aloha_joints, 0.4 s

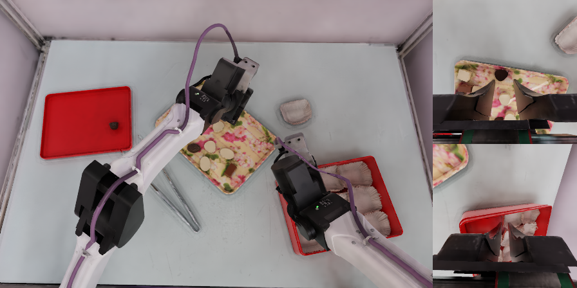R joints 31 91 46 -18 36 2, 313 -236 52, 62 -32 -72, 15 -85 51, 14. L joints -33 146 128 -34 -1 -1, 515 -27 40, 53 -33 -79, -53 -85 -1, 43. Camera 161 0 750, 33 1 -94, 2 -100 0
[-0.570, 2.553, 2.227, -0.589, -0.017, -0.009, 0.51, 0.539, 1.592, 0.799, -0.307, 0.633, 0.035, 0.17]

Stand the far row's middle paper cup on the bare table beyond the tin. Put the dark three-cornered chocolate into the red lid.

[-0.558, 2.586, 2.244, -0.544, -0.008, -0.002, 0.52, 0.505, 1.609, 0.753, -0.210, 0.604, -0.011, 0.16]
